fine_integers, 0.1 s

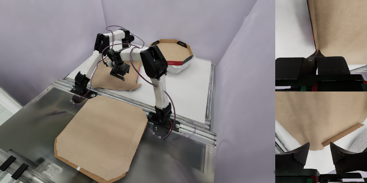R 200 59 88, 37 25 -90, 93 -5 37, 66. L 475 231 18, -2 1 -100, -96 -26 2, 1. Camera -439 -318 735, 61 26 -74, 40 -92 0
19951,5932,8767,21096,21014,6823,6569,47531,23100,1763,24912,-19027,-384,121

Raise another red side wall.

16893,6438,8129,20001,22718,5446,7236,47531,23099,1763,24899,-19063,-376,0
